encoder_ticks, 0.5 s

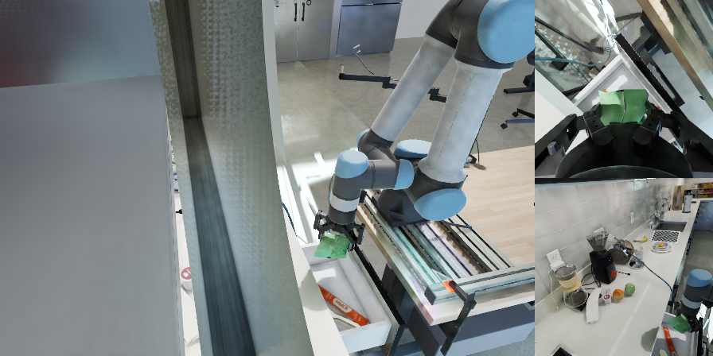R joints -190 -92 160 -160 -91 119, 259 85 4, 2 -2 -100, -77 64 -3, 78. Camera 631 762 774, -19 -79 -58, -97 24 0
-118,1001,3867,233,1014,3403,78

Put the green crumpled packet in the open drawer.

-118,1148,3876,79,1013,3403,78
